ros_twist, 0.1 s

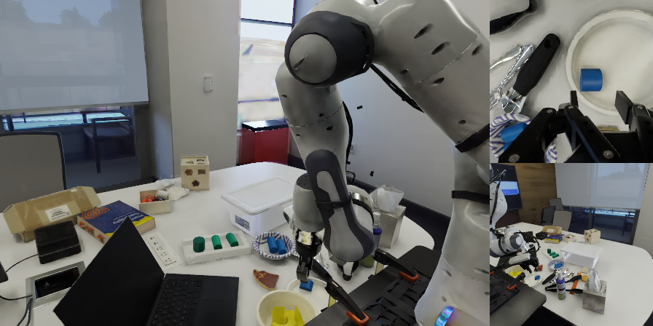R 358 -10 71, 13 -26 -96, -46 84 -29, 49. Camera -87 588 664, 73 -59 -34, -61 -79 3

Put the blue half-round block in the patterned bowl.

twist: {linear: {x: -0.001, y: -0.004, z: -0.015}, angular: {x: 0.00, y: 0.00, z: 0.00}}
gripper: {position: 0.049}
